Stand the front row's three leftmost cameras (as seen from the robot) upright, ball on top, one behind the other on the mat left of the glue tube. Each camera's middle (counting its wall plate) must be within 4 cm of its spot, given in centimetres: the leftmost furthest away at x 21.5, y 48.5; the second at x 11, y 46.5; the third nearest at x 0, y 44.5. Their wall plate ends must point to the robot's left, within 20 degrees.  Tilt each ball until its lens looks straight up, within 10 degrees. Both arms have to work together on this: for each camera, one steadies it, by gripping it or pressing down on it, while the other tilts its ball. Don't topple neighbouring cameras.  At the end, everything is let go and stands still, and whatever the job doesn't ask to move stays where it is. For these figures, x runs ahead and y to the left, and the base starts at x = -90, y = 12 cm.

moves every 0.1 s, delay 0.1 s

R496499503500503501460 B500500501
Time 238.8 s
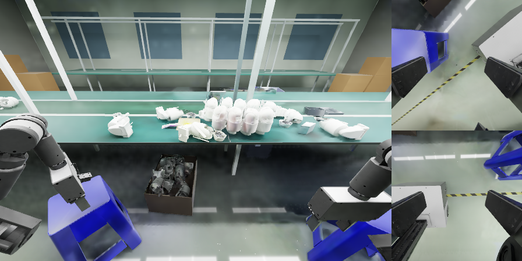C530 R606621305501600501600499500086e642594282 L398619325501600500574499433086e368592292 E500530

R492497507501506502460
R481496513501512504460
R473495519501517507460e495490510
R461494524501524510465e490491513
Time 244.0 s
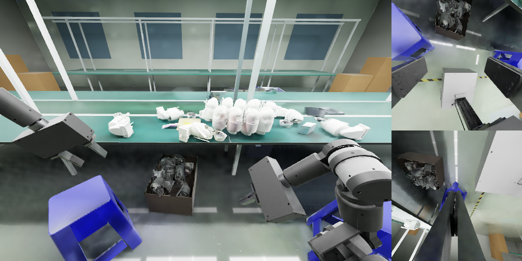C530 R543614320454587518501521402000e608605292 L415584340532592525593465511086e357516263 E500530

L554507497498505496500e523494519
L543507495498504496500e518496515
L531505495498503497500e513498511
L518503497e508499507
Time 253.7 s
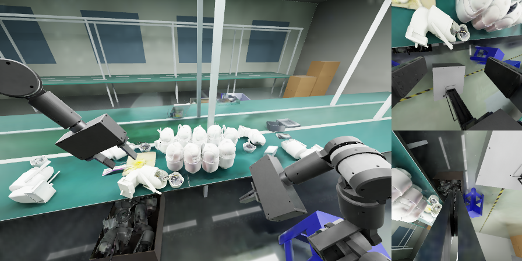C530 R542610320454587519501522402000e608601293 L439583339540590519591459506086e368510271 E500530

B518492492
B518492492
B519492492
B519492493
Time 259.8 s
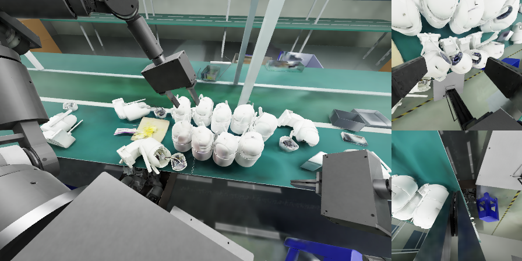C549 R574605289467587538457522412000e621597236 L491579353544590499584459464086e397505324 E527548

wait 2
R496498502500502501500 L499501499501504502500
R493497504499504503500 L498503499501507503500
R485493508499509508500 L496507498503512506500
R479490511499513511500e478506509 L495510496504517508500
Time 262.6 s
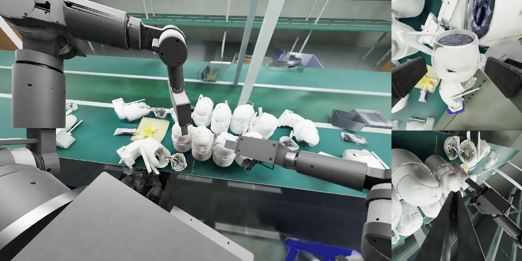C548 R522585315438549562428433481000e593605240 L485603348501600501529501404086e422509331 E527548

R448503520488508530500e473516486 L500508500
R453509519488505528500 L500503500
R456512516488503526500
R465512513490502521500e489506491 L500500500500500500460
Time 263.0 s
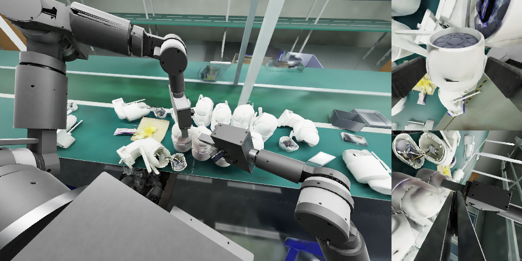C548 R502588323428531562462408501000e582611234 L485606348501600501529501404086e422510332 E527548

R473510511492501516500e499502497 L500500500500500500460
R484507508495500510500 L500500500500500500460
R489504504497500506500 L500500500500500500460
R495501502499500503500 L500496501500499500460
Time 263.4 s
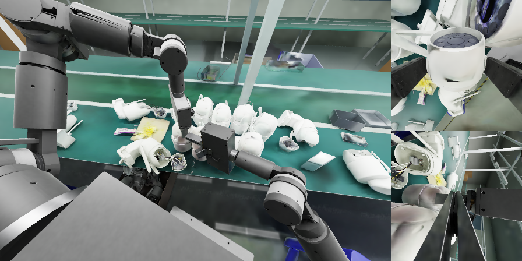C548 R492591327423522560482402512000e579613232 L485606348501600501529501404085e422510332 E527548

R499500500e519494507 L499493500
Re525492510 L499495499500494500490
L498498500500488500490
L497499500500482500490
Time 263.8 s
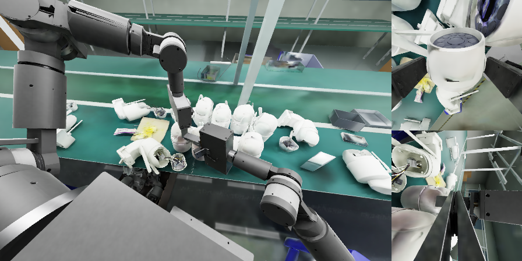C548 R491592327422521560484402512000e584611234 L484605348500600500536500407085e422509331 E527548

Re514493507 L497499500500477500490
Re521490509 L497499500500475500490
L498499500500475500490
R496501503499501500500 L498500501500474500490
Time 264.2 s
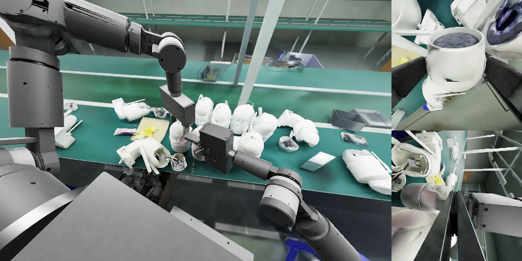C548 R491592327422521560483402512000e587610235 L483605348500600500566500425085e422506329 E527548

R493501507499502500500e505491508 L499500500500474500490
R488501511500504500500e500490510 L499500500500475500490
R486502514501506500500 L499501500500475500490
R484502514501506500500 L500501500500476500490
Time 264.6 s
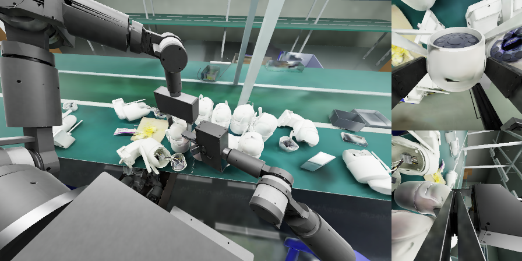C548 R488592331426521563484402513000e585608237 L483605348501600500590499456085e424503326 E527548

R484501514500505500500e487491508 L500501500500478500490
R483500514500505500500e500482516 L499501501500484500490
R484501515501505500500 L499500501501491500490
R487501511502504500500 L500500500500496500490
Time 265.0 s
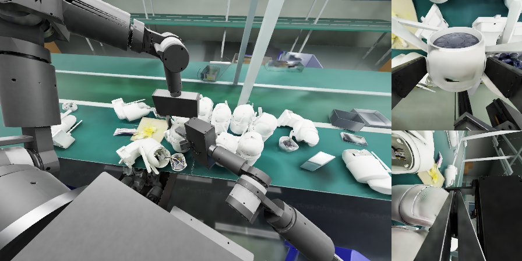C548 R481594338432522570486402517000e579605240 L483605349502600501598498482085e426501324 E527548

R488499506
R491497501e507484512
R494497498e506490508
hold
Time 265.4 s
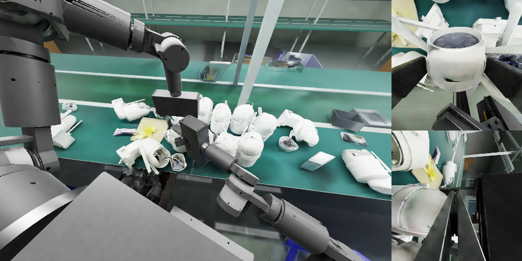C548 R478594341434521572486402516000e579600244 L483605349502600501599498484085e426501324 E527548

R500502499
R500502499
R500502499
hold
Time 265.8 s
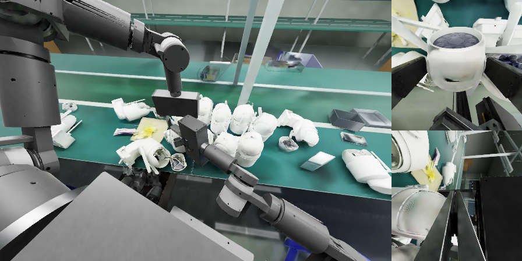C548 R478594340434521572486402515000e580599245 L483605349502600501599498484085e426501324 E527548

hold
hold
hold
hold
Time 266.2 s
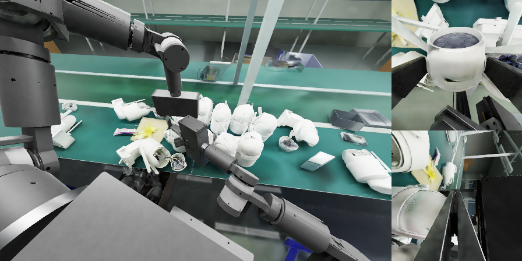C548 R478594340433521572486402515000e581599245 L483605349502600501599498484085e426501324 E527548

R503504503499501500500
R506507505
R505508504
R503509503
R501509502e504498501
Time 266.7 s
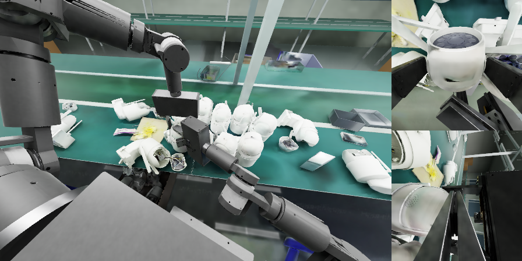C548 R479596342434521572487402516000e581599245 L483605349502600501599498484085e426501324 E527548

R501508502e504497502
R500507498
R500507495
R500508494
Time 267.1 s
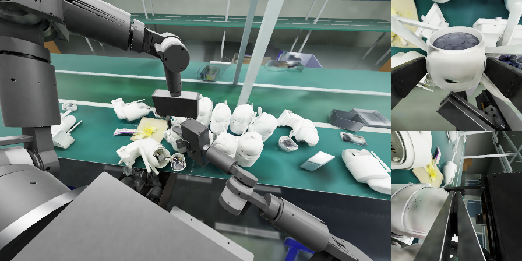C548 R479598341433519572487402514000e582599245 L483605349502600501599499484085e426501324 E527548

R500508495
R501508495e505500500
R501508495e506499500
R501509496
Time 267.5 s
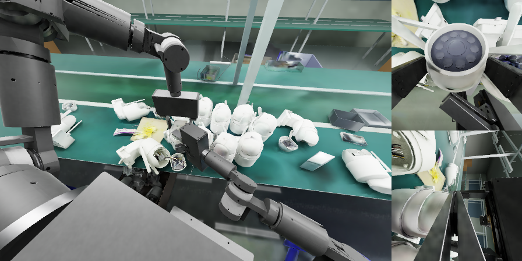C548 R478600338433520572487402515000e583601243 L483605349502600501599498484085e426501324 E527548

R501509497
R501509498
R501509498
R501509499
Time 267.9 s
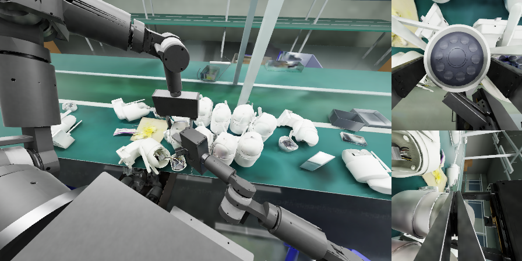C548 R478604337433520572487402515000e583603242 L483605349502600501599498485085e426501324 E527548

R502508500
R502507500e504499501
R502507500e504498501
R502507500
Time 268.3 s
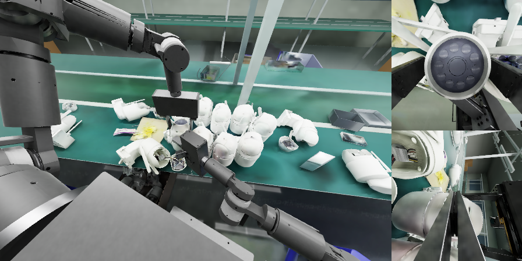C548 R478607336433520571487402515000e583604241 L483605349502600501599498484085e426501324 E527548

R502507500
R502507500
R502507500
R502507500
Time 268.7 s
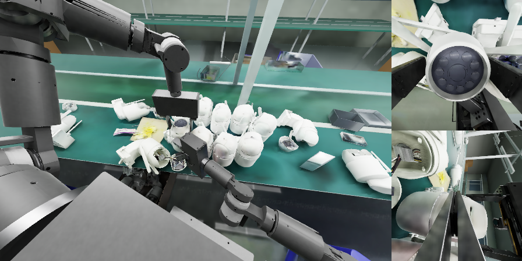C548 R478609336433520571486402515000e583605240 L483605349502600501599498484085e426501324 E527548

R501507500
R501504500
hold
R499499494
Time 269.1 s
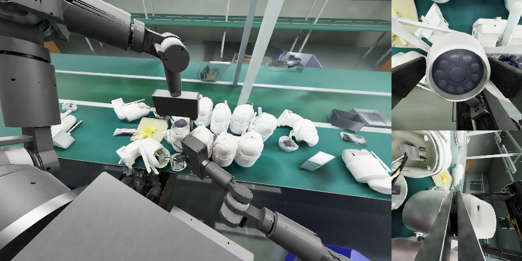C548 R478612336433521572486402515000e583606239 L483605349502600501599498484085e426501324 E527548

R498498489
R498499487
R499499487
R500500493
